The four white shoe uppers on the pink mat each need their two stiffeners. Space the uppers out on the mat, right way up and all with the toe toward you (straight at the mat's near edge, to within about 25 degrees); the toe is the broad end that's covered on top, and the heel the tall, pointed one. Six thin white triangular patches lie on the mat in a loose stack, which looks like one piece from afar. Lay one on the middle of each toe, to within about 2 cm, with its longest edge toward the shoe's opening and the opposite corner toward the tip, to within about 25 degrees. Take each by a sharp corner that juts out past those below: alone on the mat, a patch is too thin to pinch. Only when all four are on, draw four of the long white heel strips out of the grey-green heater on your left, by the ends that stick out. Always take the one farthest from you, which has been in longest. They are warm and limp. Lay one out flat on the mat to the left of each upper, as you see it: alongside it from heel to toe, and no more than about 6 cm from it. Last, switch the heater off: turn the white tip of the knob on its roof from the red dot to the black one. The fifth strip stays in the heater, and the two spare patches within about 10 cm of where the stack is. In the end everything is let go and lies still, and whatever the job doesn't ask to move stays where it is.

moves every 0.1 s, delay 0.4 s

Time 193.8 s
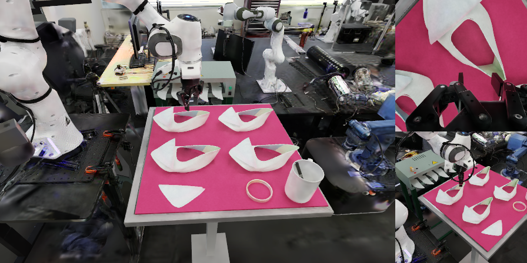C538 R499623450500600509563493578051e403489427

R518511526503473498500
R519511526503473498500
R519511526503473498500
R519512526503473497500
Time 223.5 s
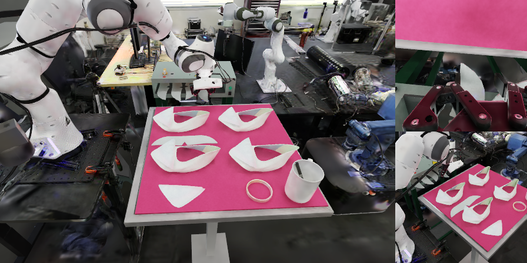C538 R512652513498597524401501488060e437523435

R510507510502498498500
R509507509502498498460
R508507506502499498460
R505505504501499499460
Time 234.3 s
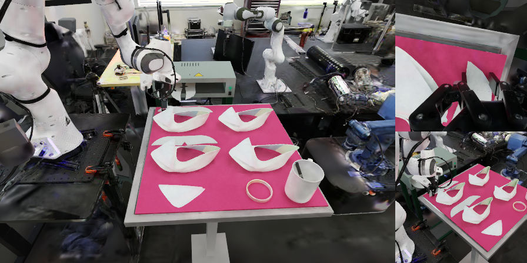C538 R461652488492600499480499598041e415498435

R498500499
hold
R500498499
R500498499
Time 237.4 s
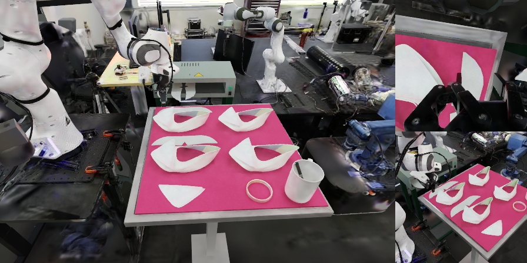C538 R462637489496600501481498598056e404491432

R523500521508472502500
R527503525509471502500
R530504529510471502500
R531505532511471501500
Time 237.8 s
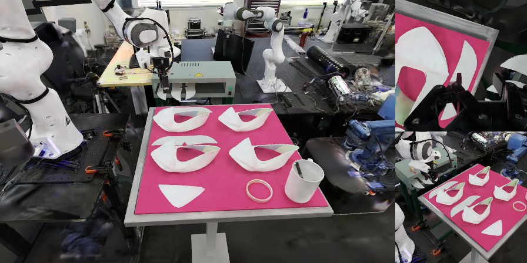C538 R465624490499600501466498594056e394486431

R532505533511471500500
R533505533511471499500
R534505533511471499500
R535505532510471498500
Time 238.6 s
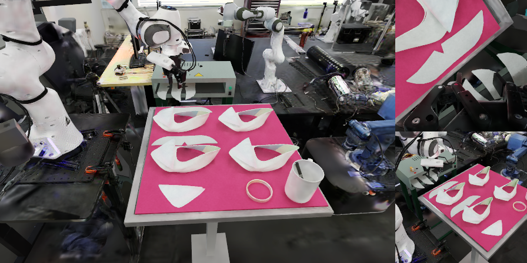C538 R479623500499599513419492558056e406491429

R533525533510475496500
R527527530509481497500
R520531527507487499500
R515530523506492500500
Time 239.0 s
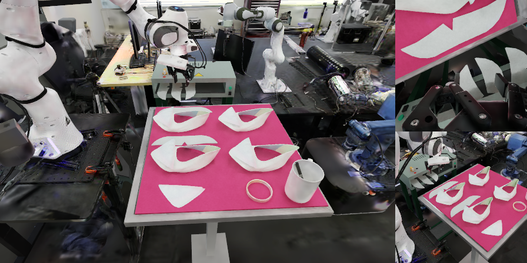C538 R487624506500598518406494534061e414496428

R513528520505495500500
R512525517504496499500
R512521515503497499500
R512518513503497499500
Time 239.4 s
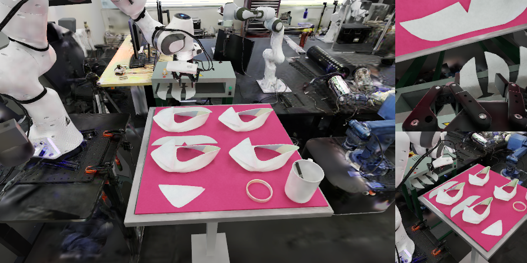C538 R491631511499597522402495520061e422502427

R512516512503498499500
R512515510503498499500
R512515509
R511516509
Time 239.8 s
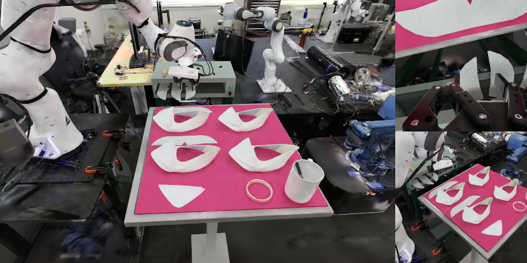C538 R491637514499597523402495517061e426507428

R511514509
R511511509
R511508508
R511507507
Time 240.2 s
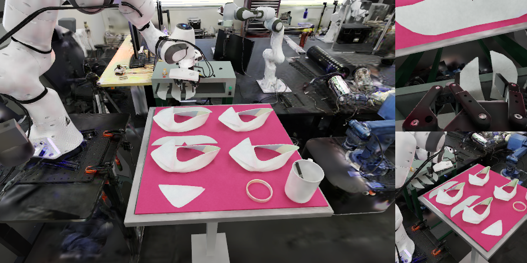C538 R492640514499597524402495517061e427508429

R510506506
R510506506
R508506505
R506505504
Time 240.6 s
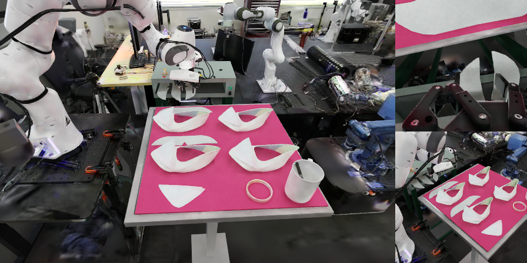C538 R492641515499597524401495516061e429510430

R503503503
R501501502
hold
R499498499
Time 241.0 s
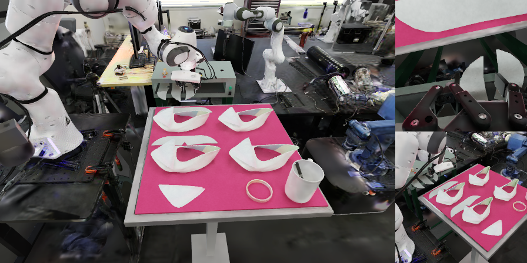C538 R494642516499597526401495516061e430511430

R499498499
R499498498
R499498498
R499498498
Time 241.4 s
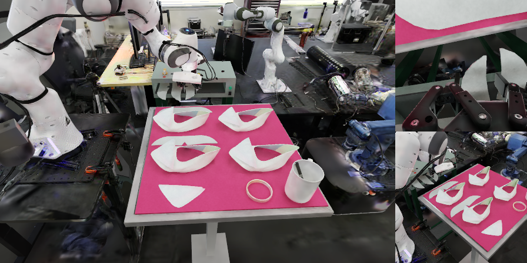C538 R495643517499596526401495515061e431512430

R499498498
R499498498
R499498498
R499498498
R499498498
R499499498
R498499498
R498500498
R498500498
R498501498
R498501498
R499500498
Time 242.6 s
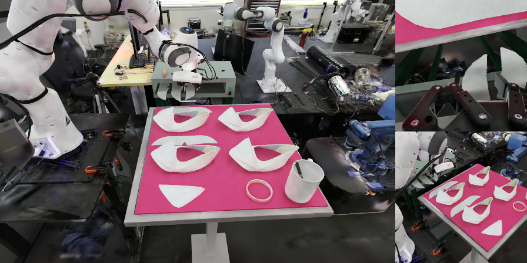C538 R495642517500597526401496515061e430512430

R499500499
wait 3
R499515503500502501500
R497529506500504501500
R498529507500504500500
R498529511501503500500
R500525513
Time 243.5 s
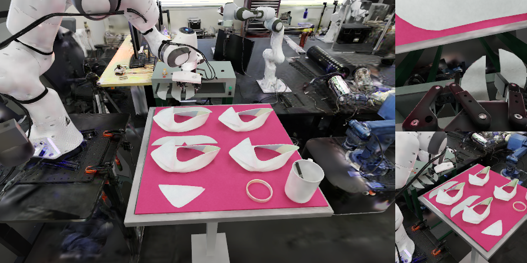C538 R494643516499597526401495515061e430512431

R502518511
R504513510
R506509510
R506508510
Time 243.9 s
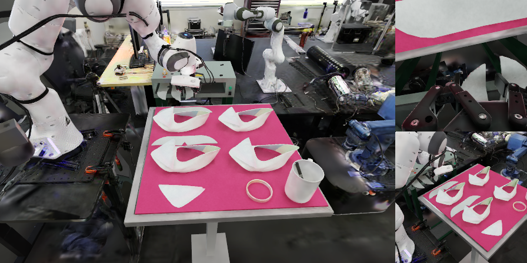C538 R492649516499597525402495517061e431514432

R506507510
R505507509
R504506507501501500460
R503504504500501500460
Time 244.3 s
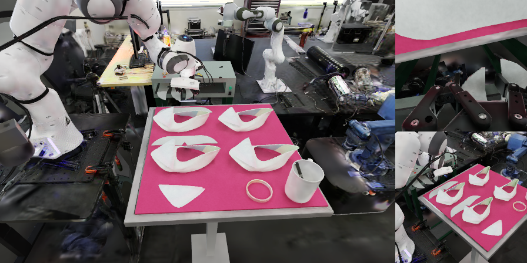C538 R492650516500597525402495517061e432515433

R502502501500500500460
R501499500500500500460
R500498499500500500460
R499498499500500500460
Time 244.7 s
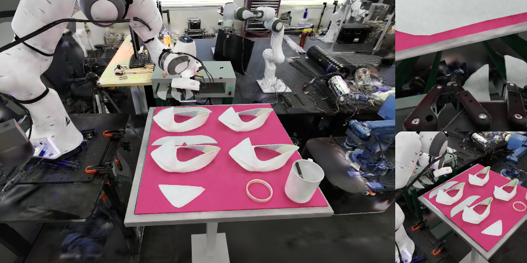C538 R493652519500597526402495519048e433517434

R498498499500500500460
R498498499
R498498498
R498498499
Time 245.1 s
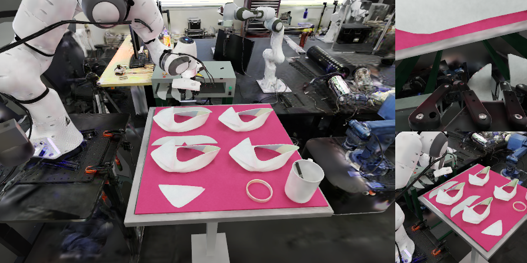C538 R494653519500597526402495519041e434518434

R498498499
R498491487
R498485475
R497469459
R496455448
R493439449
R489430455499498501490
R485423468498497502490
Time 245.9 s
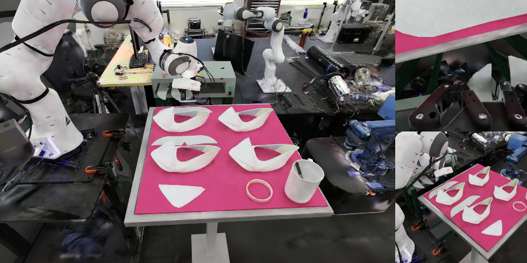C538 R495651517501597526402495520041e433516432

R483420480497497502490
R483419487497497502490
R485420490497497502490
R486421490498497502490
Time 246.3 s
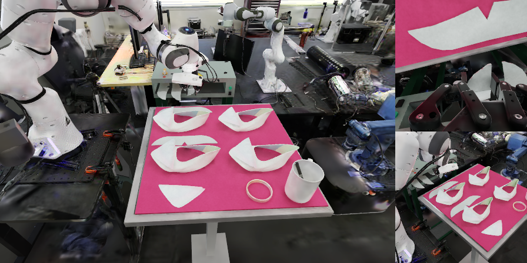C538 R498633504502596528402496522041e425505422

R489421490498497501490
R491420491499497501490
R493419492499497501490
R493441494500497501490
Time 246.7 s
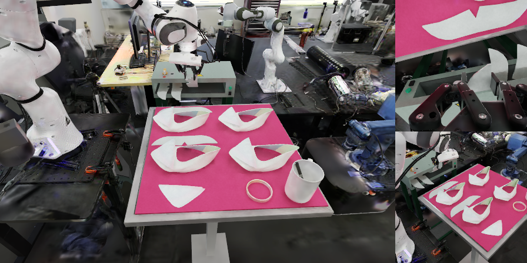C538 R496610502502596527402496521041e412494420

R494463496500496501490
R493483498500496502490
R493493499501496503490
R495495500502497503490
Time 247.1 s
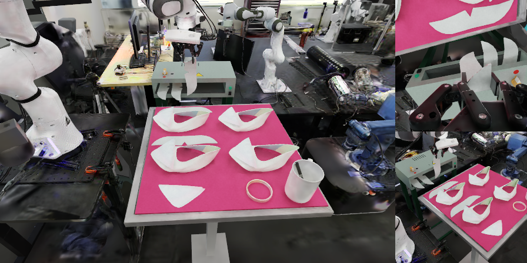C538 R495588500503597525402497522041e400487422

R496495500502497503490
R497494501502497502490
R498495501
R499496502
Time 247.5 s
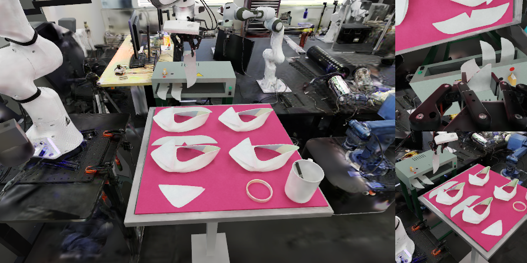C538 R494586500502597524402497521041e396486423

R499498501
hold
hold
hold
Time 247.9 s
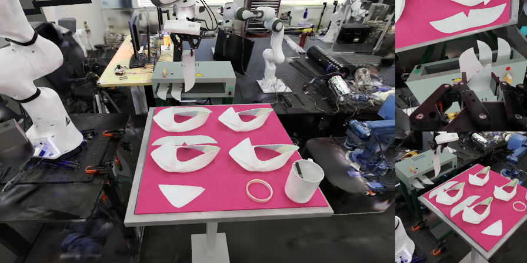C538 R494584500500597526402495518041e396486423

hold
hold
hold
hold
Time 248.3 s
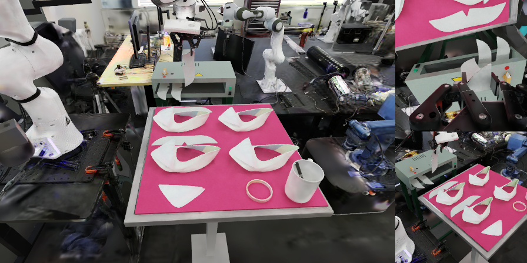C538 R493584500500597526402495518041e396486423

hold
hold
hold
hold
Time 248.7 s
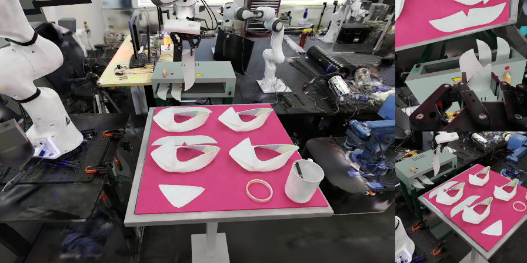C538 R493584500500597526402495518041e396486423

hold
hold
R509500492499505500490
R517500485498510501490
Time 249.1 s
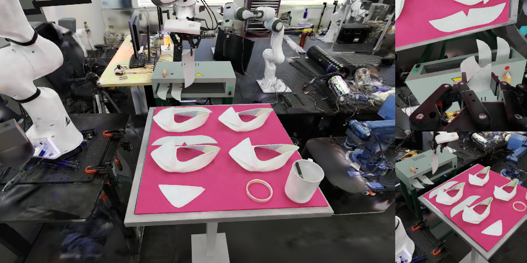C538 R493584500500597526402495518041e396486423

R528499476497516502490
R536499470496519502490
R534500473497518502490
R536502476497519503490
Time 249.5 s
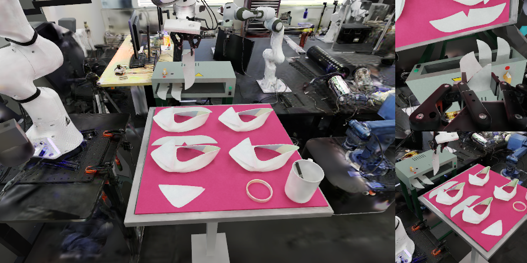C538 R494584499500597526402495521041e396486422

R537504477498519503490
R534505481498517503490
R536506480498518503490
R538507478498520503490
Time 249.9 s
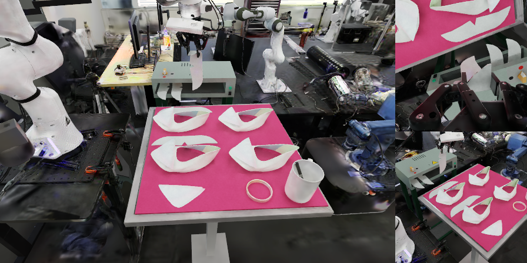C538 R503582488504597522408495538041e397486421

R536507481498518503490
R537508479498519503490
R539508478497520503490
R536509481497518502490
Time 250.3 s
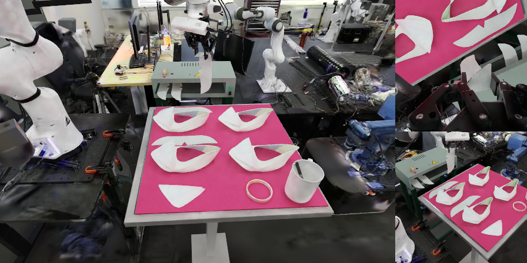C538 R512581480507598520416495554041e401488419

R538510480498518502490
R540511478498520502490
R537512479498518502490
R539512478498519502490
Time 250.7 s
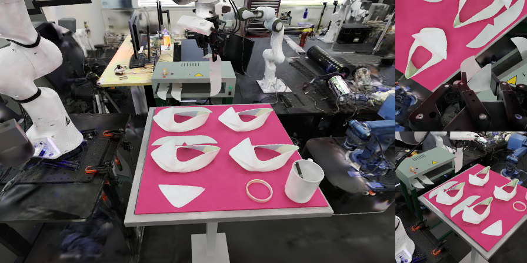C538 R521580471509598517428495569041e406490417

R541513477498520502490
R537513480498518502490
R539514478498519502490
R541515476498520501490
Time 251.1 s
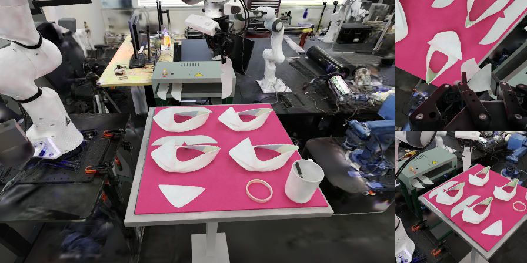C538 R530579463512598515441495580041e410493415

R538516478497518501490
R540516477497519501490
R541517476498521501490
R538517479498519501490
